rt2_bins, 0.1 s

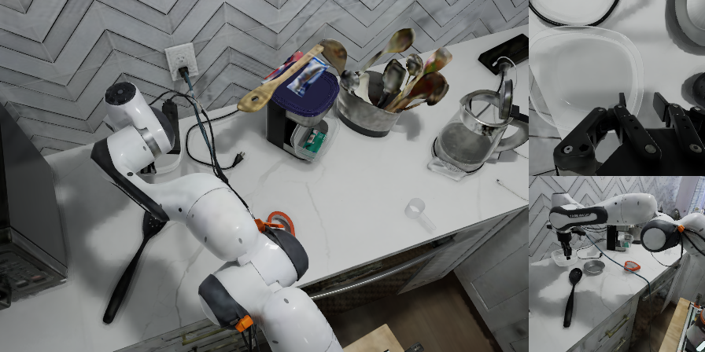R 795 125 77, 9 -3 -99, -94 33 -10, 42. Camera 68 146 1138, 44 -23 -87, -46 -89 0

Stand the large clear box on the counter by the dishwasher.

0 128 128 123 127 128 128 133
